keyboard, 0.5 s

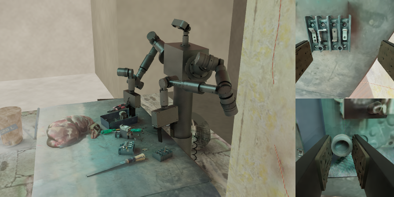R -105 792 1842, 0 100 0, -57 1 82, 22. L 100 739 1420, 7 99 -9, 79 0 62, 77. Camera 846, 0 34 94, 100 0 0

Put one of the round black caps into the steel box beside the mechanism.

R> f25 s1 x5
